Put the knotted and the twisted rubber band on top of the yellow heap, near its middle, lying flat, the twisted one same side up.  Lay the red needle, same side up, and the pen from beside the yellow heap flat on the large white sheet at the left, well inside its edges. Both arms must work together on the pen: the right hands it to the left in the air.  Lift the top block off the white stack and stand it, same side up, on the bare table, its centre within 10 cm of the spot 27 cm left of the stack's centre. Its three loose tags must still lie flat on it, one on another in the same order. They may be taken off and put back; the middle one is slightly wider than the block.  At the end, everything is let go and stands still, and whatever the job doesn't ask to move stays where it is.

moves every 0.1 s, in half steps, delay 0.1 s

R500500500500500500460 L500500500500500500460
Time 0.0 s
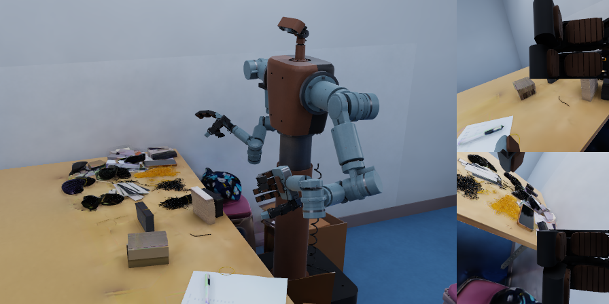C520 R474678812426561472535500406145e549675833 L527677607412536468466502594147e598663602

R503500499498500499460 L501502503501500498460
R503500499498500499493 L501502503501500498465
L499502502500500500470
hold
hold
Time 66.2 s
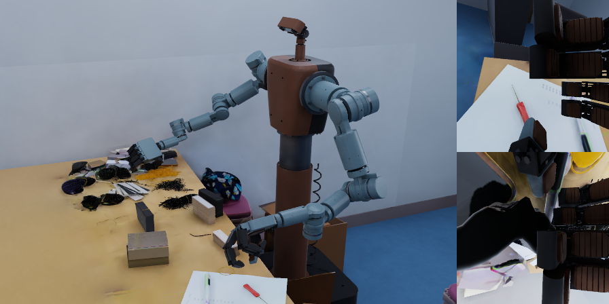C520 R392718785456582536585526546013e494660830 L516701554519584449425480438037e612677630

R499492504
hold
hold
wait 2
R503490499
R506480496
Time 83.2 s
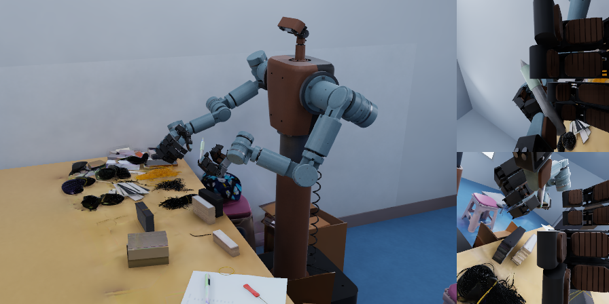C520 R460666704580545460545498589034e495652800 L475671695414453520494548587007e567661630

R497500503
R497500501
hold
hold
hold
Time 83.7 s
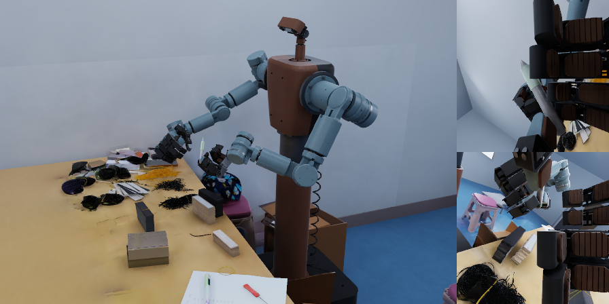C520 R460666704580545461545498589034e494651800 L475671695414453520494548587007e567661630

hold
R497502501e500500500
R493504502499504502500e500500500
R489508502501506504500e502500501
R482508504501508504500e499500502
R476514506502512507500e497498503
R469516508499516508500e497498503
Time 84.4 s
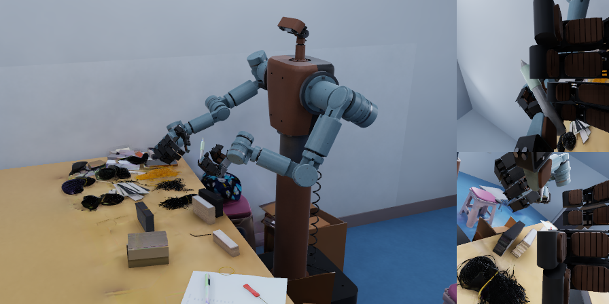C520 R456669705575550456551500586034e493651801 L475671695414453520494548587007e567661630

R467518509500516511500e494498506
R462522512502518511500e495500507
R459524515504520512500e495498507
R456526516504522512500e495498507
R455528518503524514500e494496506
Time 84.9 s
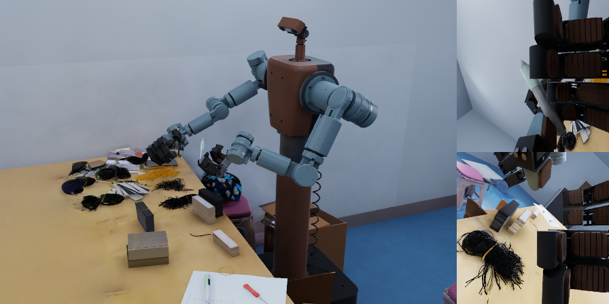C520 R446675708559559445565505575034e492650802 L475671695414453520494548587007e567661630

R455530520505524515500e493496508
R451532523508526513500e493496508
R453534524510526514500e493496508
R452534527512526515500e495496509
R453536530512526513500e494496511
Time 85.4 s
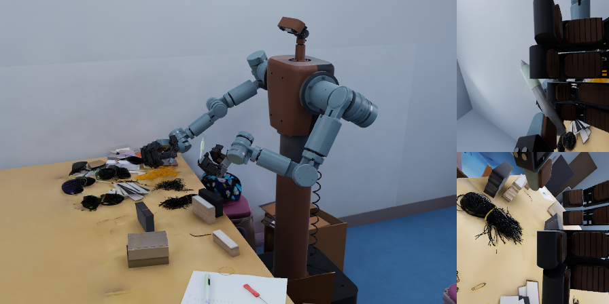C520 R433685714535572440581510558034e491649804 L475671695414453520494548587007e567661630

R454536532512528513500e494498511
R458538534515528512500e494496511
R461534533515526512500e492494510
R464534534517526511500e493496508
R468538535519526511500e491494512
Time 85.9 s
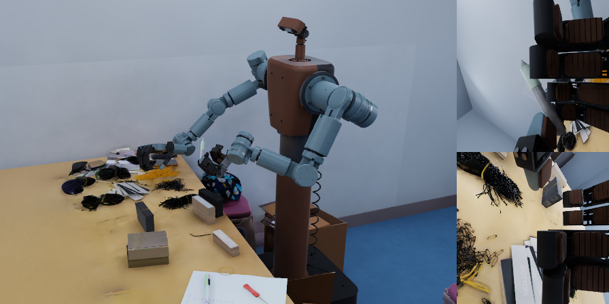C520 R423695722509584447591515539034e489647807 L475671695414453520494548587007e567661630

R470532536516524508500e495496509
R475532534521522507500e493494512
R477528534521522507500e493494512
R481526534519520507500e494496511
R487526531519518505500e494496511
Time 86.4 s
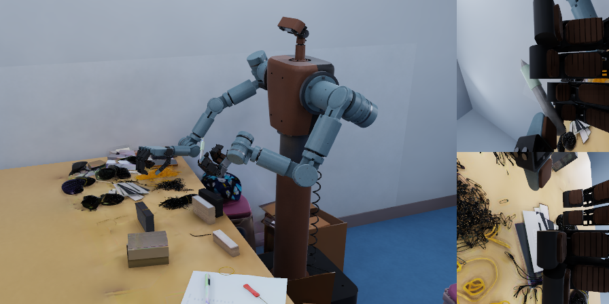C520 R416702731491593464596518523034e487646811 L475671695414453520494548587007e567661630

R488522532519518505500e494494511
R491520531519516505500e494496511
R494518528518514502500e496496511
R495514526516514502500e494496511
R497512525516512502500e495496509
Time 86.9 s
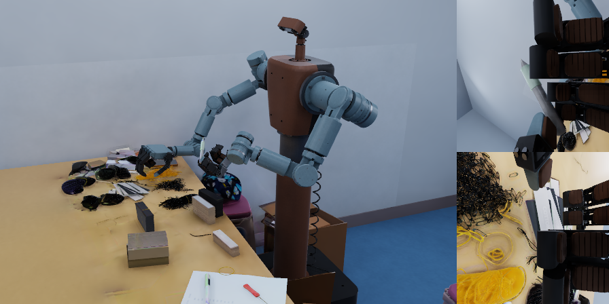C520 R415706737482597482597520513034e485645813 L475671695414453520494548587007e567661630

R499510521516510502500e495496509
R500510519515508501500e497498508
R501510520513508500500e497498508
R500508517513508500500e498498506
R501508515509506499500e499498504
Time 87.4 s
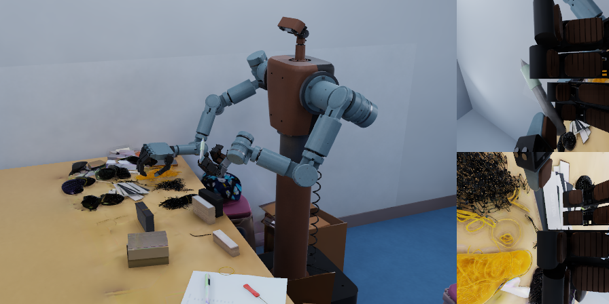C520 R415707741478598496597522509034e485644816 L475671695414453520494548587007e567661630

R500506513506504500500e497498503
R500506511506504500500e499498502
R501508509e499498502
R500508506e499498502
R500508506
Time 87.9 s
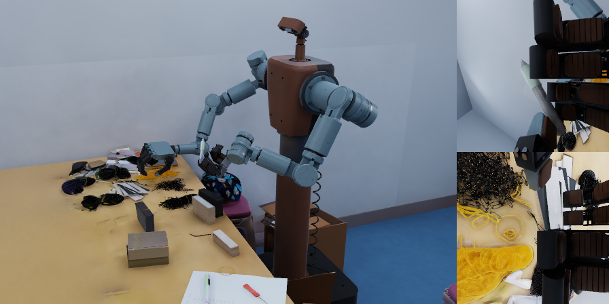C520 R415706742478597501597522507034e484644816 L475671695414453520494548587007e567661630

R499508508
R499508508
R501506504
hold
hold
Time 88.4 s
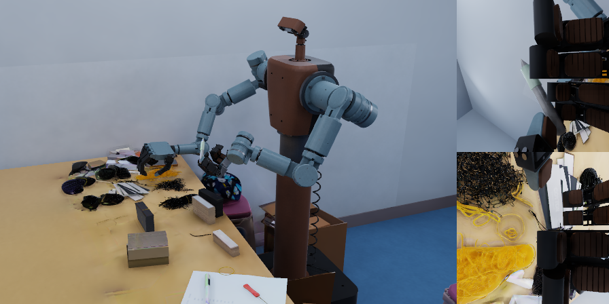C520 R415707743478598501597521506034e484644816 L475671695414453520494548587007e568661630

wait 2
L495496496504498499500e502502501
L482490485517490495500e503504503
L465482466531478492500e506506506
L451476442543468488500e508510507
L438474412555460484500e509512510
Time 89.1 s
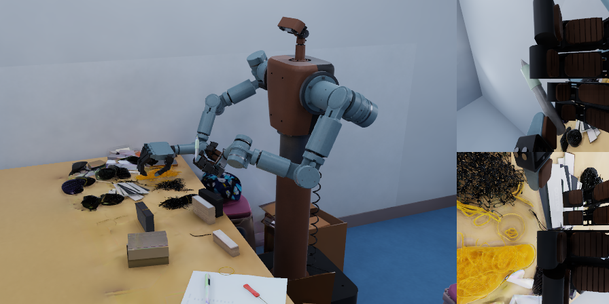C520 R415707743479598501597521506034e484644816 L467666688410456497482530594007e569662631

L432478377566450481500e511514510
L434490342575442480500e516516510
L442508307581436482500e517516511
L461530278585430484500e518516509
L492562252588424481500e521518507
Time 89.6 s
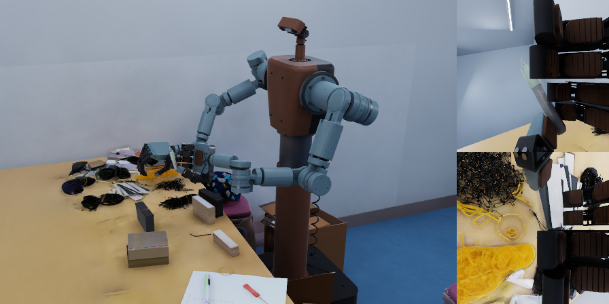C520 R415707743479598501597521506034e484644816 L451665641429499429433472568007e572666633

L527588244586424484500e521518507
L561608248585422488500e521516506
L595628266583422489500e521516506
L620630297572426494500e522514504
L633630333565434496500e521512501
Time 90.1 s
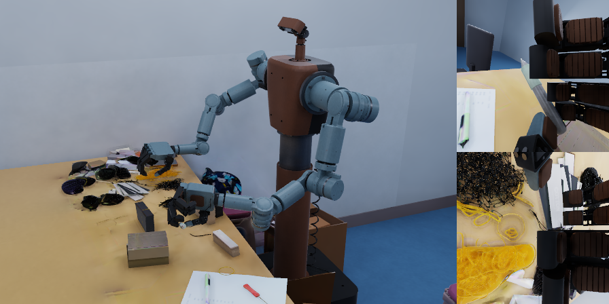C520 R415707743479598501597521506034e484644816 L470694576490567427412460476007e577670635

L635622368558442498500e517510500
L620600403545450499500e515508501
L591572437530464500500e511506500
L554544468517480500500e506504500
L521516489506494500500e503502499
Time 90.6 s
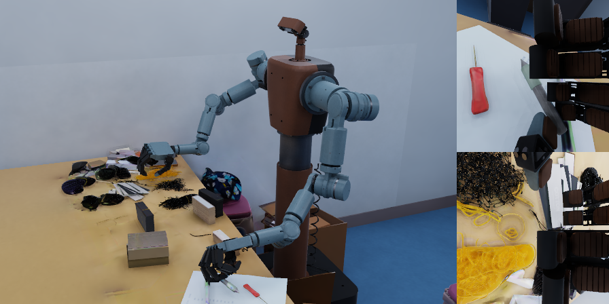C520 R415707743479598501597521506034e484644816 L498717552514590458431478431007e581672635

L504504499
L500500500
hold
hold
L509506499e504502501
L524514498e513506500
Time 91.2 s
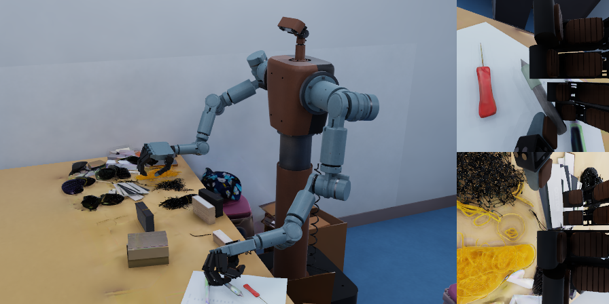C520 R415707743479598501597521506034e484644816 L499718552513590459431478431007e582673635

L529516498e516506502
L515510499e508504501
L503502499
hold
hold
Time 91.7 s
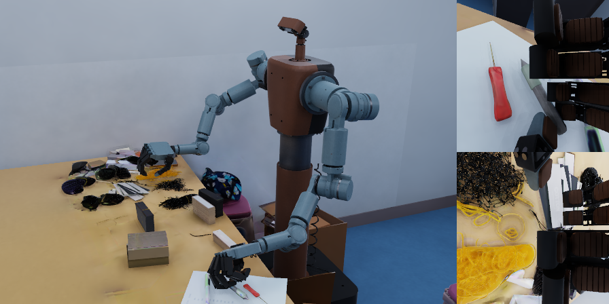C520 R415707743479598501597521506034e484644816 L502720552514590459431479431007e583673635

hold
L500502500
L500504500
L500504500
L500504500
L500504500
L500500500
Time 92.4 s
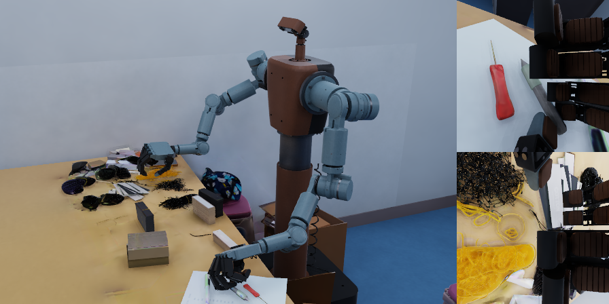C520 R415707743479598501597521506034e484644816 L502721553514590459430479431006e583673635

L500500500
hold
hold
L500498500500500500509
L500498500500500500509
L500496500500500500512
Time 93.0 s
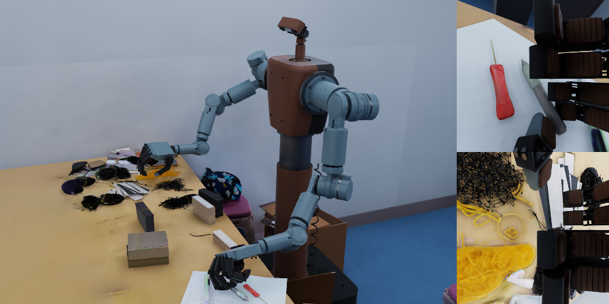C520 R415707743479598501597521506034e484644816 L502721553513590459431479431012e583673635

L500494500500500500510
L500494500500500500512
L500496500500500500509
L500494500500500500511
L500492500500500500508
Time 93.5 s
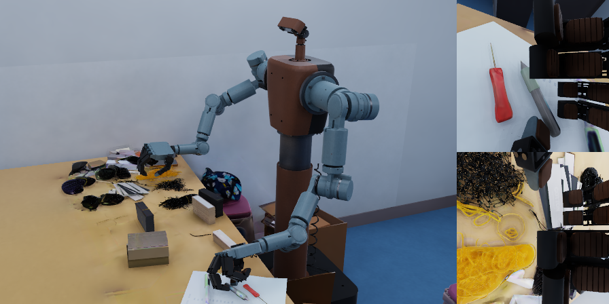C520 R415707743479598501597521506034e484644816 L502720552513590459431479431031e584674635

L500488500500500500506
L500486500
L504466501
L508446503
L513432505496500499507
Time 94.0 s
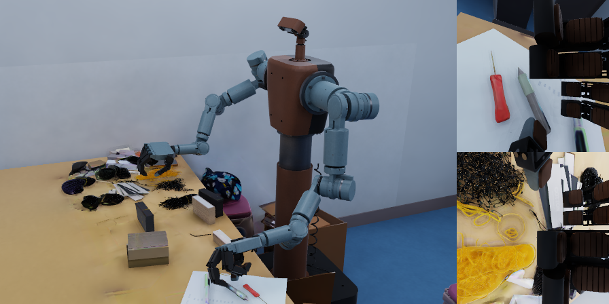C520 R415707743479598501597521506034e484644816 L503712553513591460431479430036e589675636

L519426507496500499507
L524440509498500499507
L528450510496502499505
L517476506
L506494500
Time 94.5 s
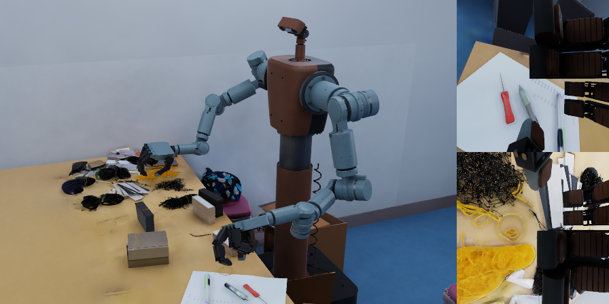C520 R415707743479598501597521506034e484644816 L508697555513590458431478432045e600677635

hold
hold
hold
R490504505498496499519
R481510512494494498519
R479512516494494498509
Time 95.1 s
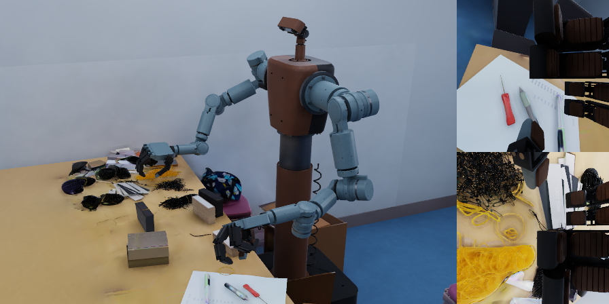C520 R413708744479598498597521508051e485644817 L508697555513590458431478431045e601677634

R480510514494494500500
R482510515494494500500
R484512514496494499500e512518509
R488508509e510516508
R494508511496498499517
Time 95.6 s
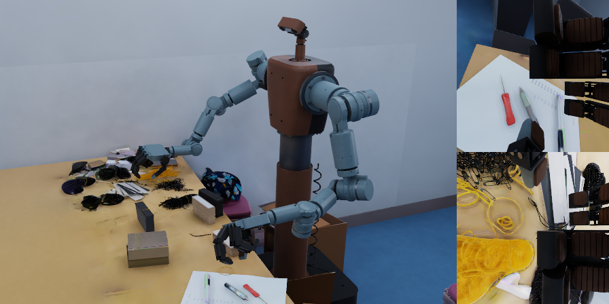C520 R409711748481598493597520512052e486647818 L508697555513590458431478431045e601677634

R492506510496498499517
R491508512497498501508
R494508511496496501500
R493506508
R494506506498498499500
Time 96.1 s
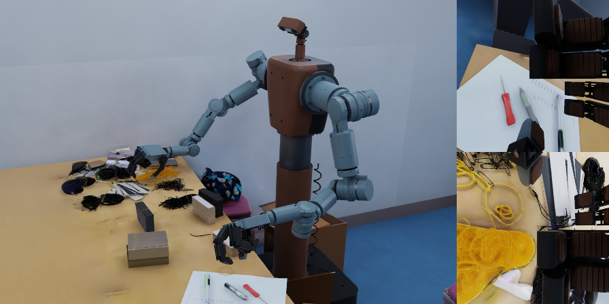C520 R406712750481598488597520514067e488650818 L508697555513590458431478431045e601677634

R495506507
R495506507
R496504505498498499500
R497504503
R496504505
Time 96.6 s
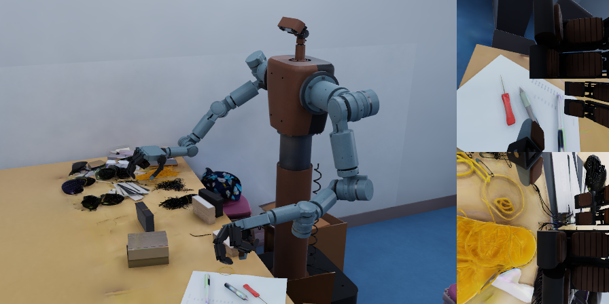C520 R405714752482597486597520515067e491652817 L508697555513590458431478431045e601677634

R499504504498498499500
R499502504
R499502504
R497502503e519518494
R497504503498498499500e524522492
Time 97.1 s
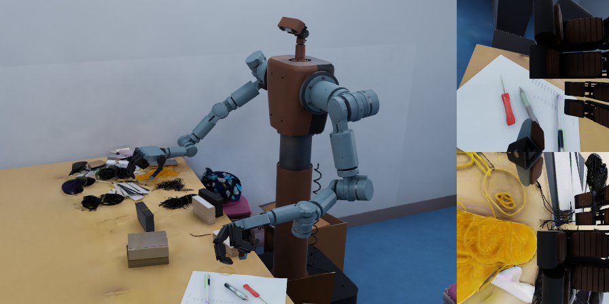C520 R405714752483597485597520516067e492654817 L508697555513590458431478431045e601677634

R499504504
R499504504
R499504504
R497504503497498501500
R497502503
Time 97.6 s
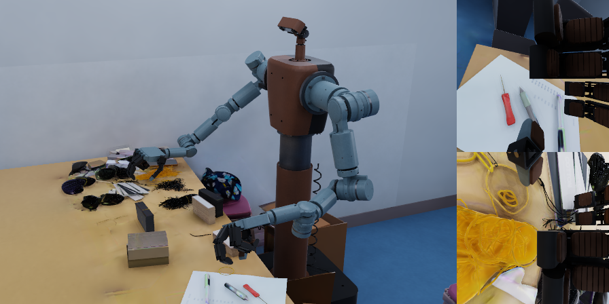C520 R404715753484597483597519516068e496658815 L508697555513590458431478431045e601677634

R497504503
hold
hold
hold
hold
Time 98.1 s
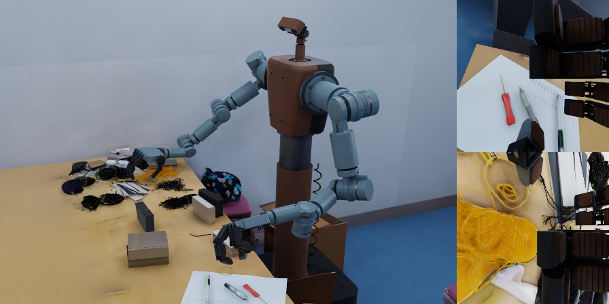C520 R404716754483597483597520517068e495658815 L508697555513590458431478431045e601677634

hold
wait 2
R502502501
R504504501
R502504501
R502504501
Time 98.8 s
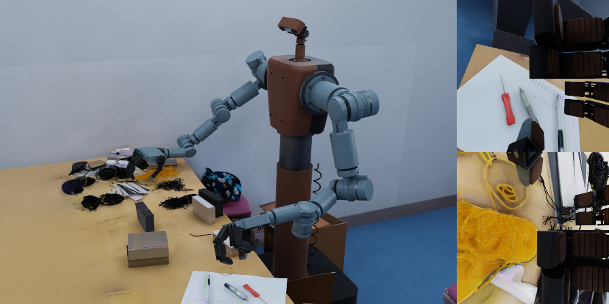C520 R404716754483597483597520517068e495658815 L508697555513590458431478431045e601677634

R504504501
R504504501
R504504501
R502504501
R504504501
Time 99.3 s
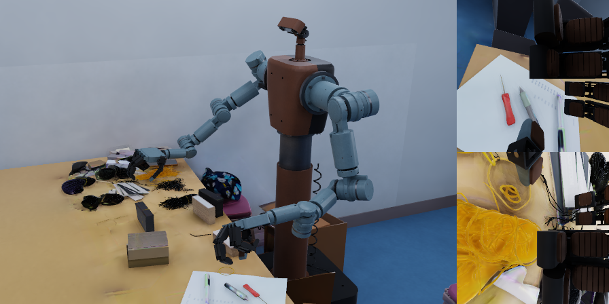C520 R405717754483597483597520517068e495658814 L508697555513590458431478431045e601677634

R502504501
R500504500
R502504501
R500504500
R500506500
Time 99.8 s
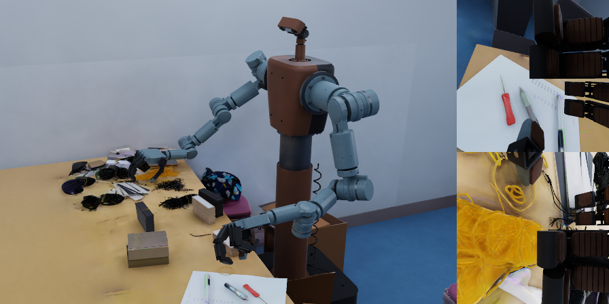C520 R405718754483597483597520517068e496659814 L508697555513590458431478431045e601677634

R501506498
R501506498
R500506500
R500506500
R500506500
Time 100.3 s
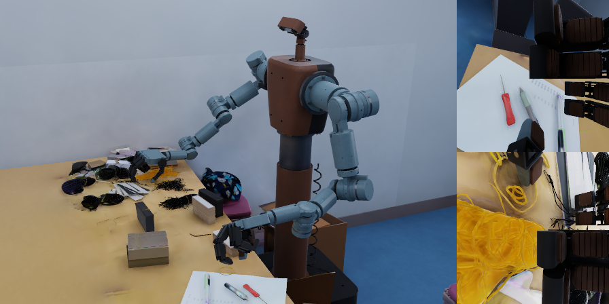C520 R406719754484597482597519517067e496660812 L508697555513590458431478431045e601677634

R500500500
hold
hold
hold
R499502504
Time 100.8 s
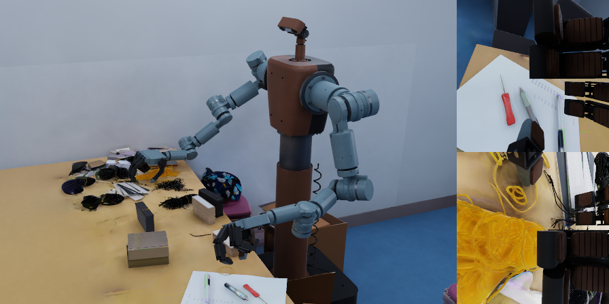C520 R405719754484597482597519517067e496660812 L508697555513590458431478431045e601677634

R499502508501498498500
R499502508
R498500506500498500500
R500500506
R498500506500496500500
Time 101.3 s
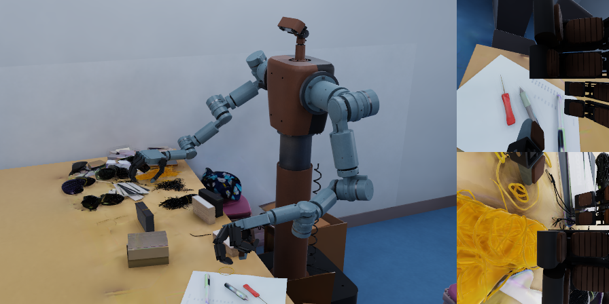C520 R406719755485597482596519519067e496660813 L508697555513590458431478431045e601677634

R498502506
R498502506
R499500504500498500500
R499502504
R500502506500498500500
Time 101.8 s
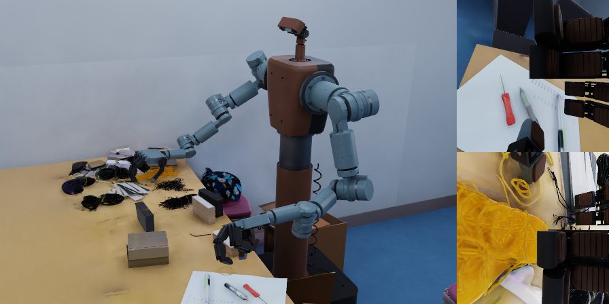C520 R405719756486597481596518521067e496660814 L508697555513590458431478431045e601677634

R501500504
R499500504500498500500
R499502504
R498502506500498500500
R500502506
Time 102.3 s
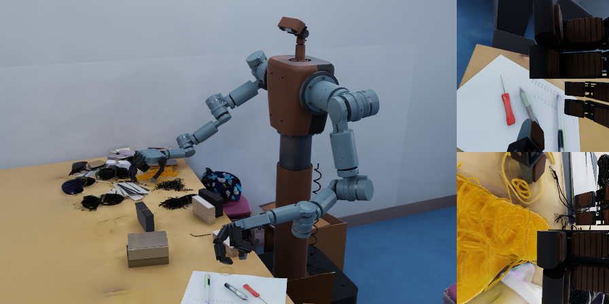C520 R406719757487597481596517523067e496660815 L508697555513590458431478431045e601677634

R498500506500498500500
hold
hold
hold
hold
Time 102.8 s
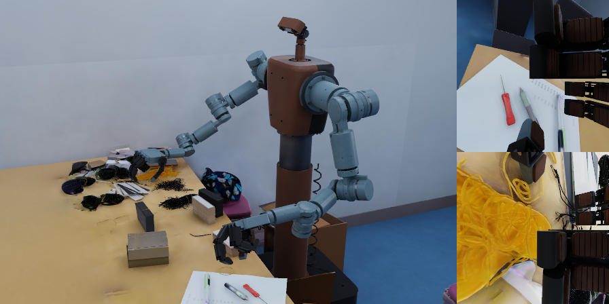C520 R405719758487597481596517524067e495661815 L508697555513590458431478431045e601677634

R499500504
R499500504
R499500504
R498500506500498500500
R498500506
R499500504500498500500
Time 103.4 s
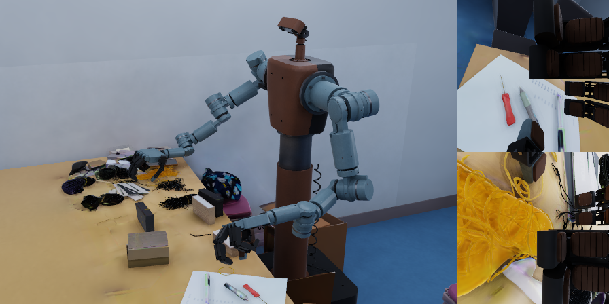C520 R405719759488597481596517524067e495661816 L508697555513590458431478431045e601677634

hold
hold
hold
hold
R499500502
R499500504
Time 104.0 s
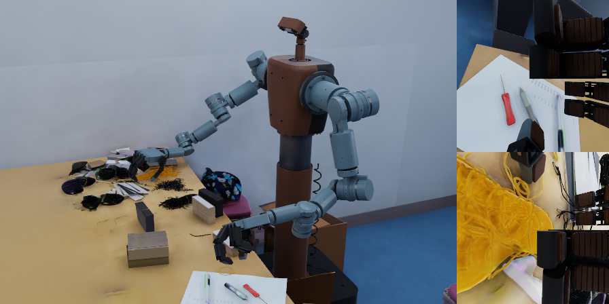C520 R405719759488597481595517525067e495661816 L508697555513590458431478431045e601677634

R499500504
R499500504
R499500504
hold
hold
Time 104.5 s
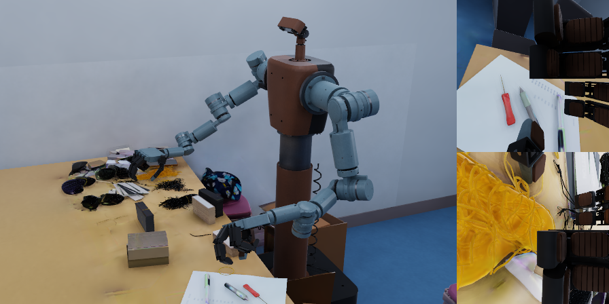C520 R405719760488597481595517525067e495661817 L508697555513590458431478431045e601677634

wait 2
R499500502
R499502504
R498502506
R501502504
R499500502
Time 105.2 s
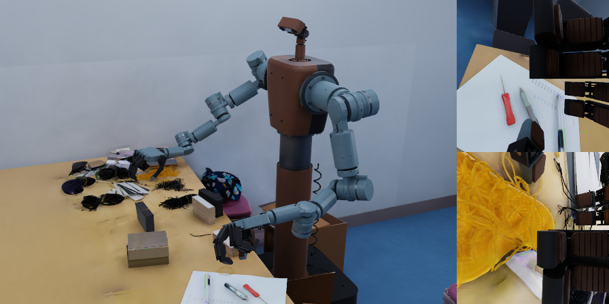C520 R405719761488597481595517525068e495661817 L508697555513590458431478431045e601677634

hold
hold
hold
R499502504
R498502506
R499502504
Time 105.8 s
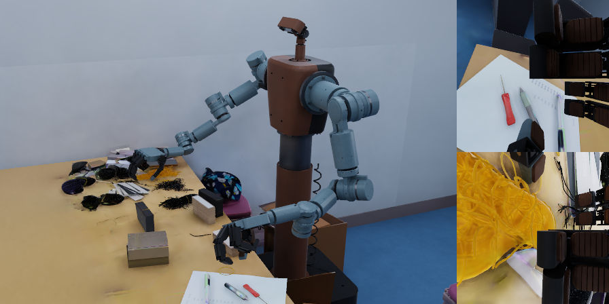C520 R404719762488597481595517525068e495661818 L508697555513590458431478431045e601677634

R499502504
hold
hold
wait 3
R499500502
R499500504
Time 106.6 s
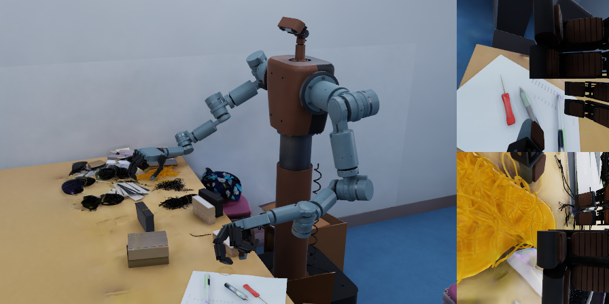C520 R404719762488597481596517525068e495661818 L508697555513590458431478431045e601677634

R499500504
R498500506
R498500506
hold
hold
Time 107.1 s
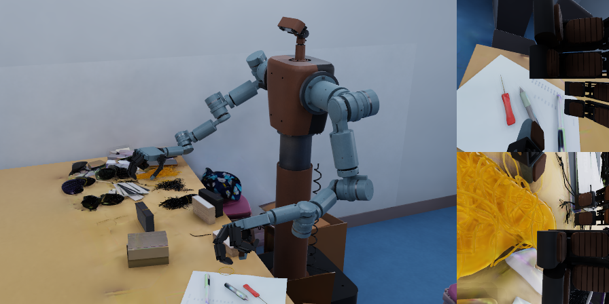C520 R404719763488597481596517524068e495661819 L508697555513590458431478431045e601677634

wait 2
R499498502
R499494504
R499490504
R498490506
R500490506
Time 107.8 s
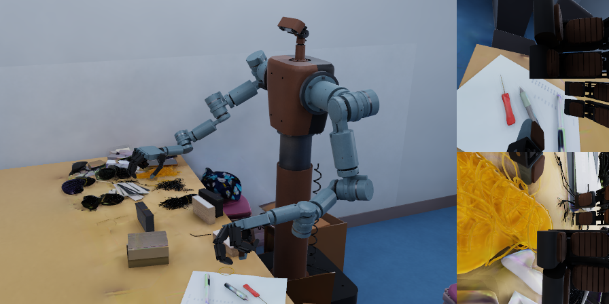C520 R403718764487598482595517525068e495661822 L508697555513590458431478431045e601677634

R500490511
R501494504
hold
hold
hold
